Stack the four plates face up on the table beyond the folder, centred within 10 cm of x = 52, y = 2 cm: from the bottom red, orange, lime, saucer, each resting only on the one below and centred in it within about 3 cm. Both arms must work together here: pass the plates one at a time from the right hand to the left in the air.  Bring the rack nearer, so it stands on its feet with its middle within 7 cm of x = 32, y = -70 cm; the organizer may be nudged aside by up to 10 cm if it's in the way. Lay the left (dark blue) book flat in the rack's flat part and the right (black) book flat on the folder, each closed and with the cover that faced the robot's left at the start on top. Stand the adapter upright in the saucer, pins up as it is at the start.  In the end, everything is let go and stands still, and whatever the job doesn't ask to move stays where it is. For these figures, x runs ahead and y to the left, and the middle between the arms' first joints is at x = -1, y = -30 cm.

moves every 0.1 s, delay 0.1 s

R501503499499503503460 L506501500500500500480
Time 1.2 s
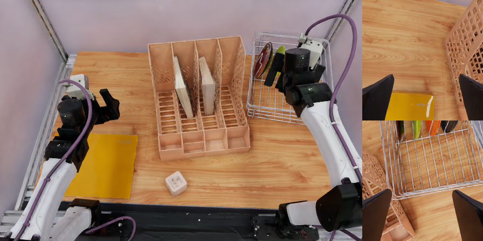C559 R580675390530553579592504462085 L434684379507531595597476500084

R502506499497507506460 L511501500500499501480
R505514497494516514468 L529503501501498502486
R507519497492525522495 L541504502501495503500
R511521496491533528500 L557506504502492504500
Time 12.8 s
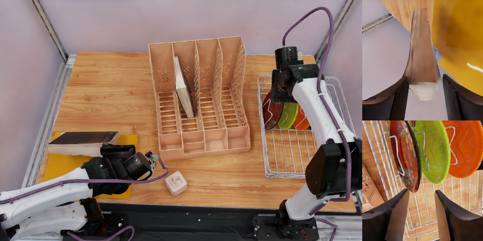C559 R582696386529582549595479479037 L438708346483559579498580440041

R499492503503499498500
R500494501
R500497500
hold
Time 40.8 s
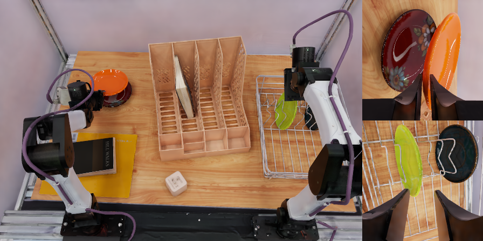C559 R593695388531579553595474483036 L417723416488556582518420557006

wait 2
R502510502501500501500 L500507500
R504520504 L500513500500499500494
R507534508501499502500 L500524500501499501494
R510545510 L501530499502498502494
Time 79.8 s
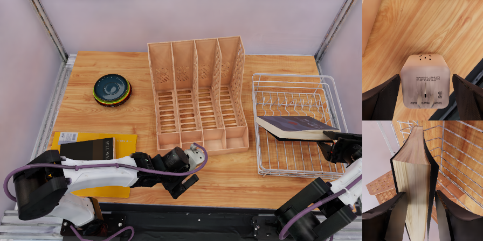C559 R609703354498559580486580441038 L494732329544584530555501416067

R516535494481504485516 L493508498498499502460
R516536494478505485524 L492500497498499502460
R515537494476506485515 L492492497498499502460
R516540492473507484516 L491470495498499502490
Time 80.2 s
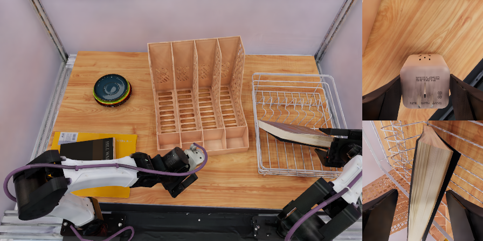C559 R609710354503570572492572431073 L494732329544584530555501416057

R518540491472509483507 L489449494498499502490
R520540489472510483500 L483430499499496501490
R522539487473510483500 L478421503500493499490
R524534488476510483500 L451434513499483502490
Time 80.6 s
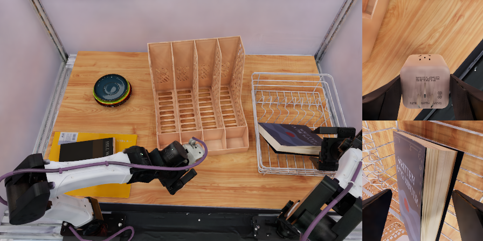C559 R607719353507583556495556417084 L493719329544584530556500417057

R525529489478509483500 L427449522497475504490
R524524489481508484500 L414470539496470506490
R523520488484507485500 L415481549496471505490
R522507486487506486500 L429492560497476504490
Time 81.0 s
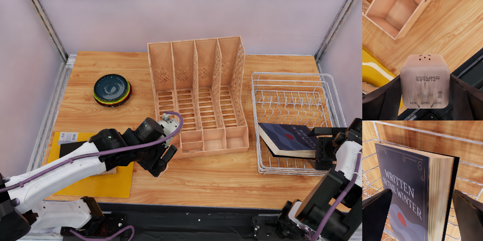C559 R608723353512589545495545411084 L479704337538584539572499430057

R520497485490505487500 L442499565498482502490
R520476483490504488500 L453502571499487500490
R518459482491504488500 L458502576501488498490
R517446482493503488500 L461497582504488497490
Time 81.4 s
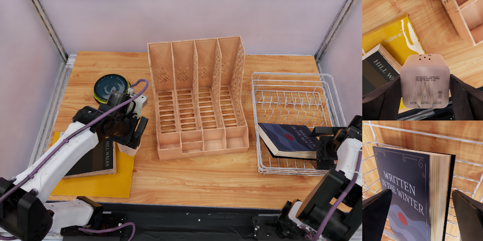C559 R609720352514590540494541409084 L453707360517588543592502460057

R514447478492503490500 L461494586506488497490
R511467474489503492500 L460493588507487497490
R508486472486503495500 L458495589507486497490
R507503475486502495500 L457497588506486498490
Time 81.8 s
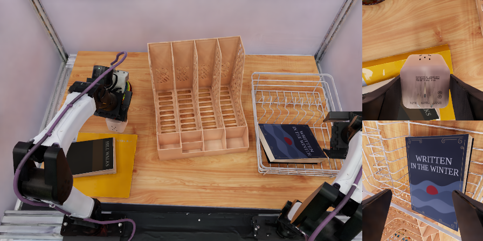C559 R611700353520587545495547412085 L441709381510589545597502475057

R509511478487502494500 L458498588506485498490
R512513482488501493500 L465500585505488498490
R514512484490501492500 L472502582505489498490
R515511486490501491500 L482504571504493498490
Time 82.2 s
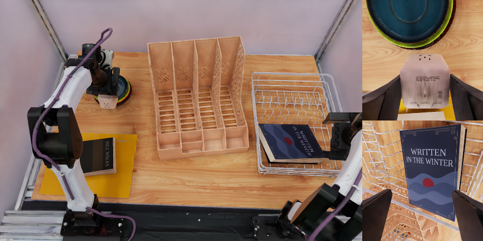C559 R609698350517589541493543410085 L427713412502587549600502492057

R516511487491501491500 L489505559502495498490
R515510488491501492500 L493503538500497499490
R514510489492502492500 L494500523
R512509490493503494500 L495496507
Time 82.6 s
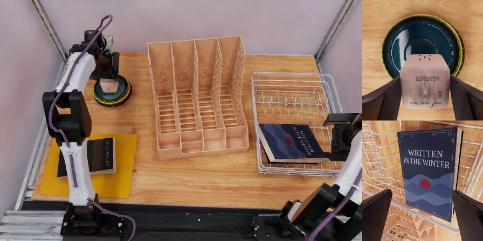C559 R610699349518590540496542409085 L425717431501586552600501496057

R510508492494503495500 L495492501
R507506494496503497500 L495491499
R505505496497502498500 L495491500
R502502498 L495492501
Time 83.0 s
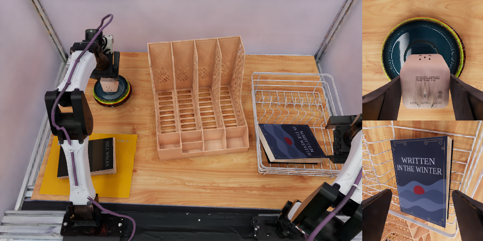C559 R612700347523591535496537407085 L425718432501586550600501497057

R501501500 L495492501
L495492501
L496495501
R500499502 L497499499
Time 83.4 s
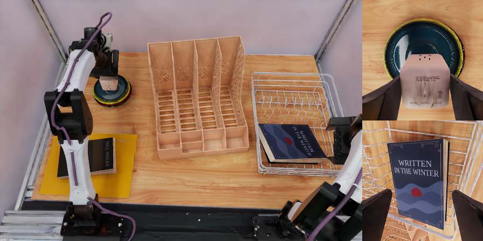C559 R613701346524591533496535406085 L424716433501586551600501497057

R500498502
R500499502
R500499502
R500499502
R499499502
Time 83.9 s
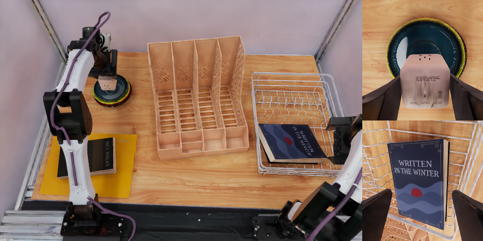C559 R613701346525591533496535407085 L423716433500586551600501498057

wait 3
L501506501
L500512502
L499522504
L499530506
L499531507
L498528508
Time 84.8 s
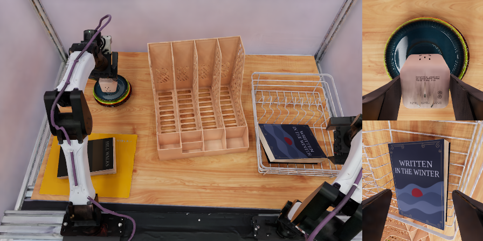C559 R613701346525591534496536407085 L423719433500586550600501498057

L498518507
L498510506
L498505504
L498506502
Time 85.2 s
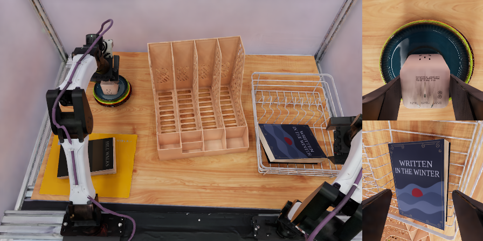C559 R613701346525591534496536407085 L423725434500586550600501498057

L498506501501500500521
L498505501500500500521
L499504499499500500520
L499502499
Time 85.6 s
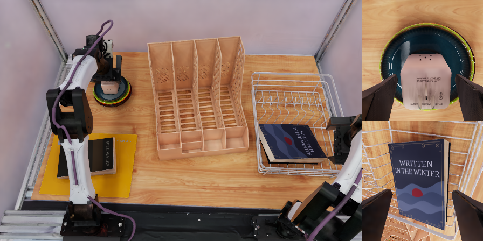C559 R613701346525591534496536407085 L423726435500586551600501498075

hold
hold
hold
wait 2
L501492497
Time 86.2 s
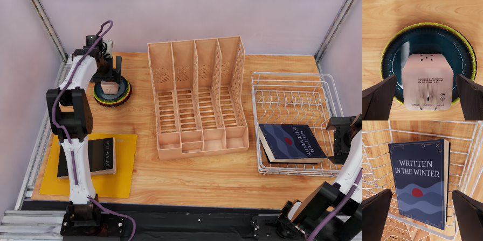C559 R613701346525591534496536407085 L423727435500586551600501499076

L501482495
L501464489
L500446485
L500433473
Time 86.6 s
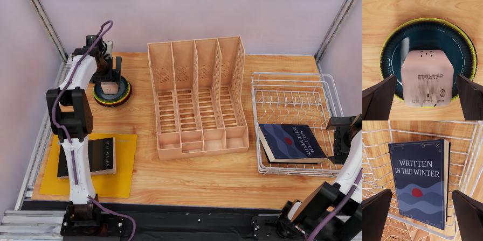C559 R613701346525591534496536407085 L423726433500588548600501499076

L500420463504500500500
L500418453505500500500
L499426447505500500500
L500451452
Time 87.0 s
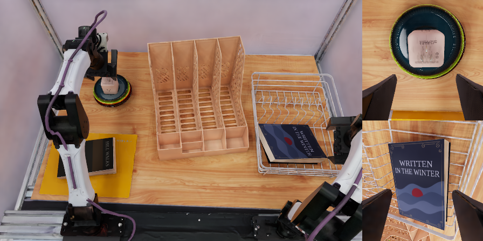C559 R613701346525591534496536407085 L423708425500586551600501499076

L500471462
L500487476
L500495484
L500495488
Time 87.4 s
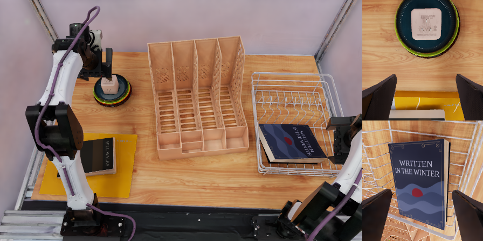C559 R613701346525591534496536407085 L422699416500586552600501499076

L500492491
L501491492
L501491493
L500490495
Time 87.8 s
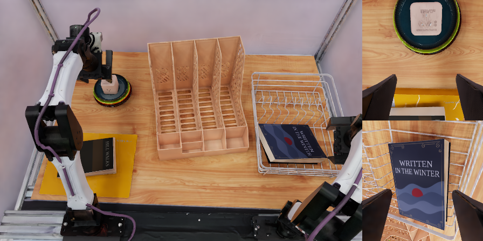C559 R613701346525591534496536407085 L422699415500587550600500499076

L500493498
hold
L500503500
L500504501
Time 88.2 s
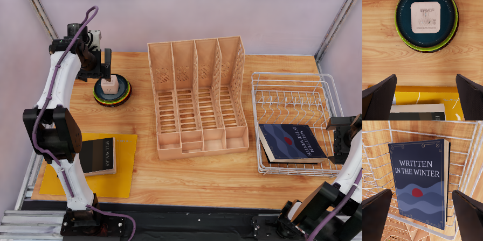C559 R613701346525591534496536407085 L422696414500585552600500499076

L500504501
L500503501
L500503501
L500503501
L500503501
L500503501
L500503501
L500503501
L500503501
L500503501
L500503501
L500503501
L500502501
L500502501
L500502501
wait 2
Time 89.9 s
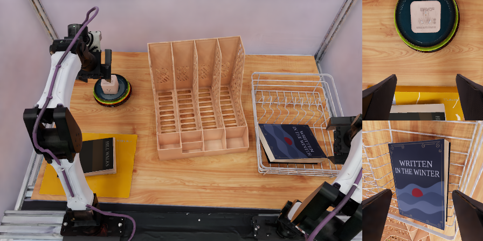C559 R613701346525591534496536407085 L422697414500586551600500499076

hold
hold
R500502504498496500460
R499505509497493499460
R498511520493484498460
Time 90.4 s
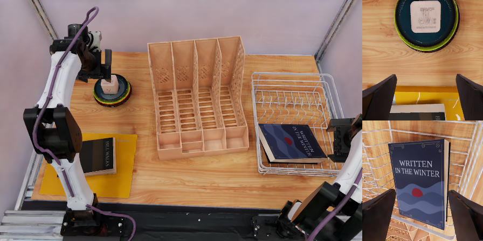C559 R613701347524591533496535407060 L422697414500586551600500499076

R496516529490475496460
R497519537489469494460
R499520538488466493474
R500520537488466492500
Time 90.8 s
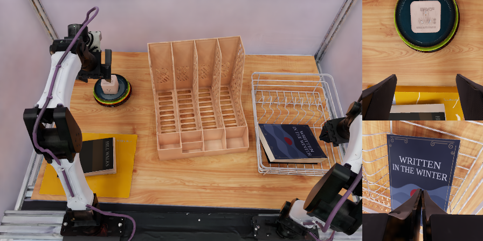C559 R610707355516594529516527405001 L422697414500586551600500499076

R501519536488465491500
R501520535487465491500
R500520533487464491500
R502522527488469492500
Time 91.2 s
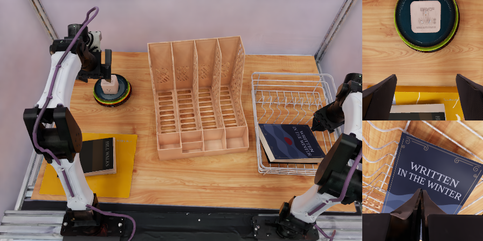C559 R609713368511597524547516413000 L422697414500586551600500499076

R501525519489474493500
R502526508492482494500
R504526505494488495500
R505526503497493496500
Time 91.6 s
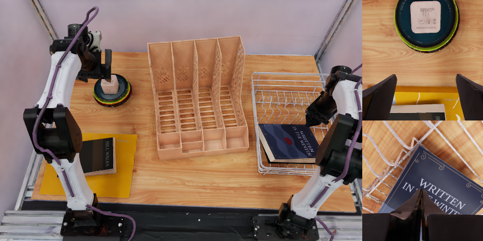C559 R609720375510598518565507425000 L422697414500586551600500499076

R504530501497495496500
R506530497497496497500
R510526495497497497500
R515518494498497498500
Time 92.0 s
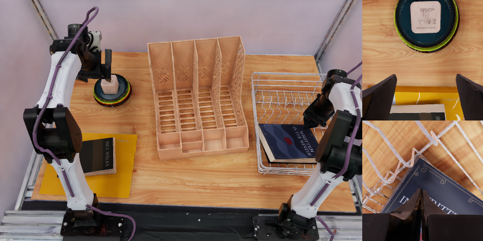C559 R610727376511598518569506428000 L422697414500586551600500499076

R518513493498498498500
R520511490497499498500
R519511488497499499500
R513510490497498499500
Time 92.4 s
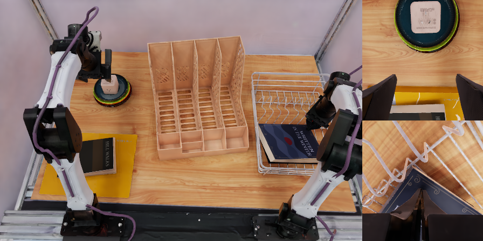C559 R613728376512597519570505429000 L422697414500586551600500499076

R508509491497498499500
R503509492496498500500
R502509492496499500500
R502509492496499500500
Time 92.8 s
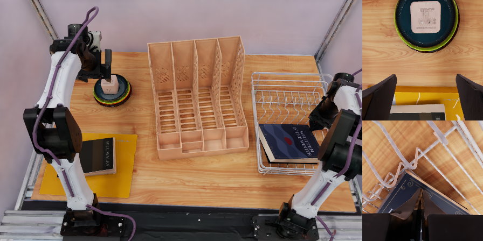C559 R616729376513597519570505429000 L422697414500586551600500499076

R502509492496499500500
R502508492497499500500
R502506494
R502502497
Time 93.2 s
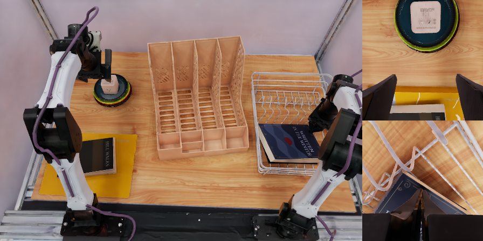C559 R615731374512598517571504430000 L422697414500586551600500499076

R502501498
R501500498
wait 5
R497493498
R494485498
R482479498
R470473498
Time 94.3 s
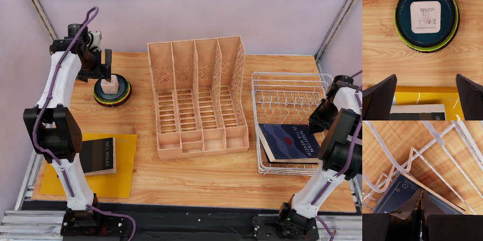C559 R616731374512598517571504430000 L422697414500586551600500499076

R459472499
R450474502
R460488502503502501500
R473503501502503502500
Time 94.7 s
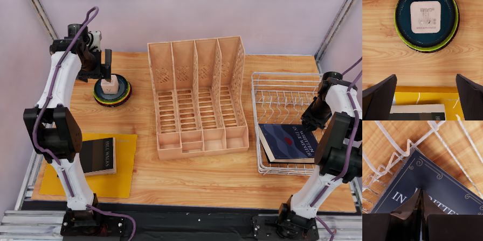C559 R608727373513598515573501431000 L422697414500586551600500499076

R487510502502504502500
R492513505503503502500
R493513505502502502500
R492513505
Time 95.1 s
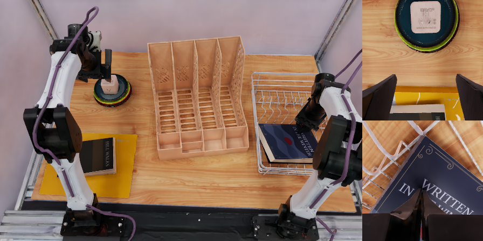C559 R603727372514598516572501431000 L422697414500586551600500499076

R492513505
R492513504500502502500
R496514504500502502500
R499515504500502503500
R503517503499502503500
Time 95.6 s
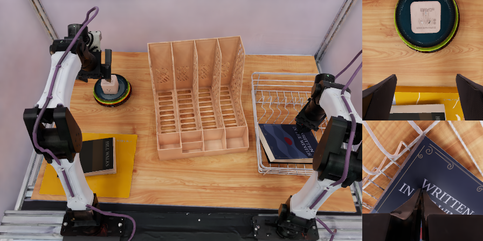C559 R603727372514597517572501431000 L422697414500586551600500499076

R505519503
R508520503
R510522502
R510522500498500502500
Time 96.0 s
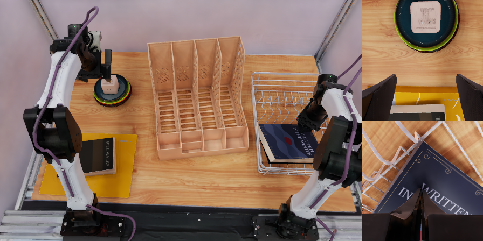C559 R605727373514597519571503429000 L422697414500586551600500499076

R510522498497499502500
R509523496496499502500
R508523495495499502500
R504521494495499502500
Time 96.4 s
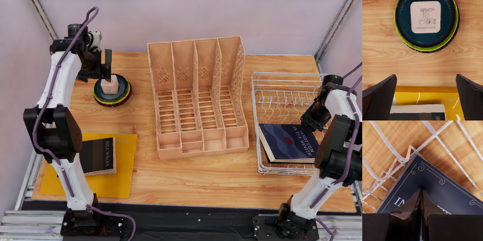C559 R609729374515597521570505429000 L422697414500586551600500499076

R501520493494498502500
R499520492494499502500
R498519492493499503500
R497519492493499503500
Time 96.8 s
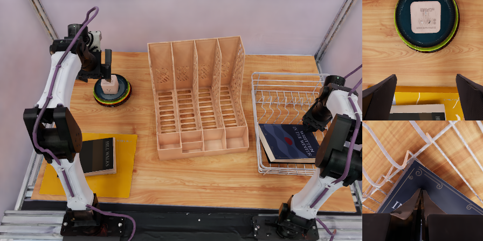C559 R610729375515596522571505429000 L422697414500586551600500499076

R497519492493499503500
R497519492493499503500
R497519492493499503500
R496510491494499503500
R494501491494499503500
R487481489494498503500
R481461487494497502500
R465446480496488501500
R451435480501479499500
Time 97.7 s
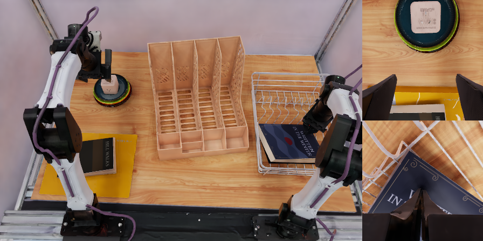C559 R609727371513598516571502430000 L422697414500586551600500499076

R435434474505469498500
R427439470507463498500
R427459463505461498500
R428477459502461498500
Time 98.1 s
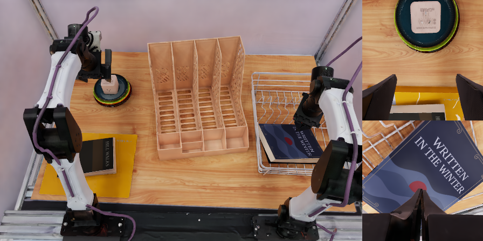C559 R592709365512596525588502452000 L422697414500586551600500499076

R434494460501464499500
R439502463502467499500
R454503472503475499500
R466501482504481500500
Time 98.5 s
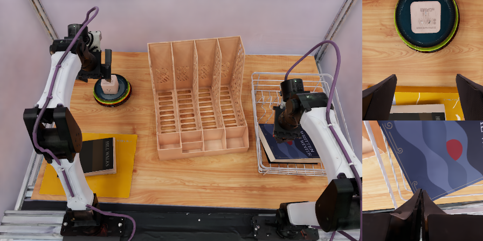C559 R574707354505596528599500484000 L422697414500586551600500499076

R480496496505490501500
R488495502504495501500
R492494505504497501500
R492493505504497502500
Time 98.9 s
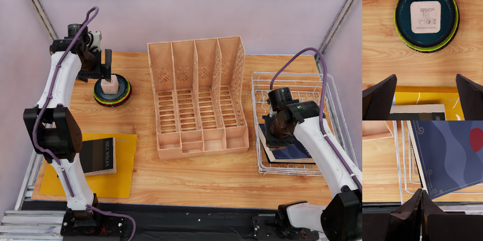C559 R567709349503596529600498498000 L422697414500586551600500499076

R492493505504498502500
R491493505504498502500
R492493504503498502500
R494494504503499502500
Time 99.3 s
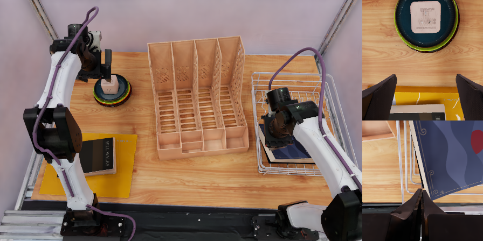C559 R566709349502595530600498499000 L422697414500586551600500499076

R497494504502500502500
R497494504502500502500
R498495503
R498498501
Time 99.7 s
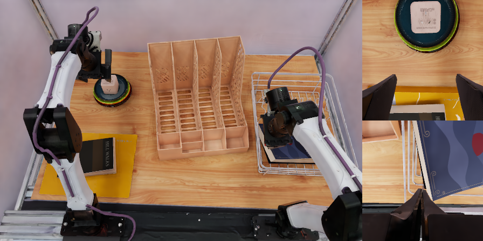C559 R566708350502595532600498500000 L422697414500586551600500499076

hold
hold
hold
hold
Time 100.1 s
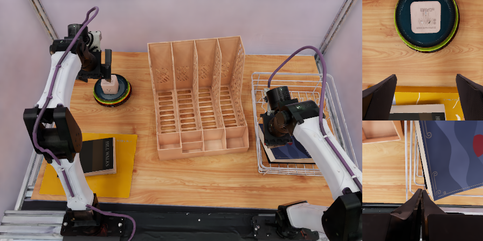C559 R565707350501595532600499500000 L422697414500586551600500499076

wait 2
R500508501
R499515502
R499527504
R499537503
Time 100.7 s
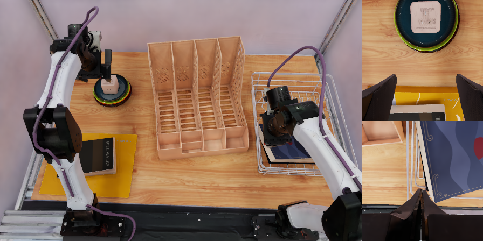C559 R565708351500594533600500501000 L422697414500586551600500499076

R499538505
R499536508
R500529512
R502524513
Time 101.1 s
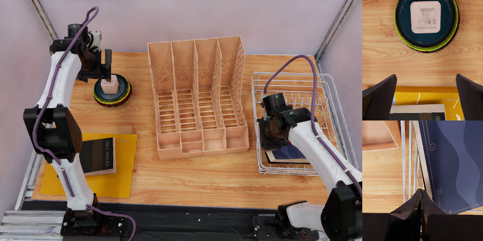C559 R565717352500595532600500501000 L422697414500586551600500499076

R504519513
R506518512
R508519511
R508520510
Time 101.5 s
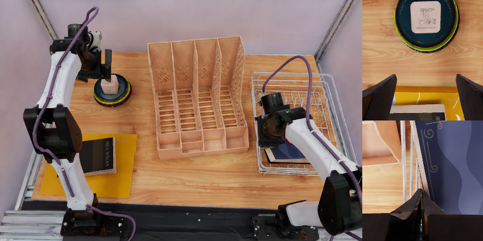C559 R565721356499594534600501500000 L422697414500586551600500499076

R508520510
R510520510
R509518509
R510517509
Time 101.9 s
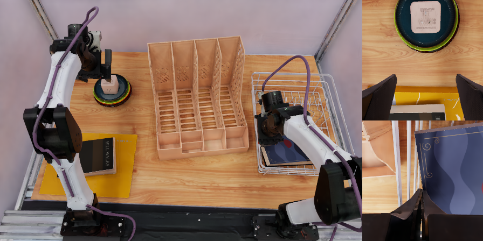C559 R565724360498594533600502500000 L422697414500586551600500499076

R511514506498500497500
R511511503498500497500
R510509500498501496500
R509508498498501497500
